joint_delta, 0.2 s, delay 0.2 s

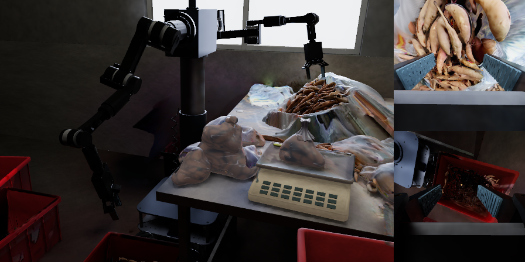R joints 72 -64 -45 25 87 -118, 17 -773 -128, 13 25 -96, 37 -91 -19, 68. L joints -5 59 -44 82 -80 43, 690 339 238, 22 -18 -96, 82 57 8, 84. Torso joints 297. Base. Camera 717 -1776 641, -32 88 -34, 94 34 0

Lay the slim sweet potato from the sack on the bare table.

R500500500500500500502 L520476470500520493485 B500500500
